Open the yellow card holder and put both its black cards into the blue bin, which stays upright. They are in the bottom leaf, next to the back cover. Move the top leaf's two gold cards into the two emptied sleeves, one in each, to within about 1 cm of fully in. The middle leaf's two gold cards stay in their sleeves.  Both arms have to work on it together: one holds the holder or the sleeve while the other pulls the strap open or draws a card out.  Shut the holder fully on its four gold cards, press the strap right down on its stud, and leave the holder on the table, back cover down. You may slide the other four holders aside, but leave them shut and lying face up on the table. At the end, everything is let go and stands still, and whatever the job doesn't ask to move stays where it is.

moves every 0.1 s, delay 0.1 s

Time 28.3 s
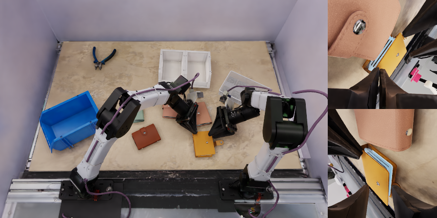C561 R549733346422562492562578504033 L536735350570562464555421472000

R490503501
R492503501
R495503501
R496503500
R497503500
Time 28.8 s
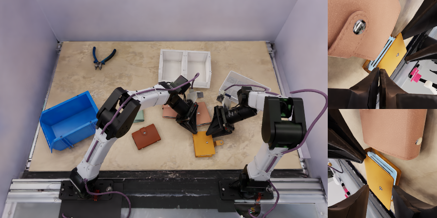C561 R547734346422562492562578506033 L536735350570562464555421472000

R497503499
R497503499
R497503499
R498503499
R499502499
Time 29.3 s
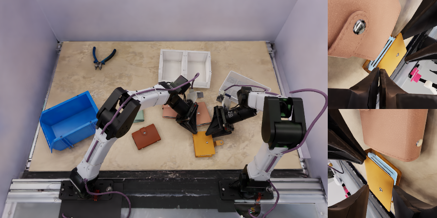C561 R546734346421561492561579505033 L536735350570562463555421472000

hold
hold
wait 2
L498498498500492500500
L497496497500485500500
L495493496501479500500
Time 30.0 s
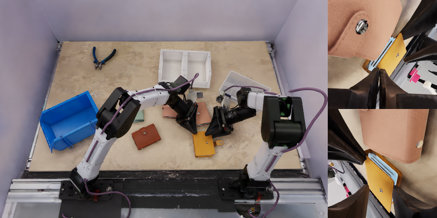C561 R546734346421561492560580505033 L536735349571561465556421474000

L496490497502476501500
R499496500 L500488500503474501500
R498493500 L505482503505474498500
R497489500500501500507 L506480502505473497500
R496486500500500500507 L508473505506473494500
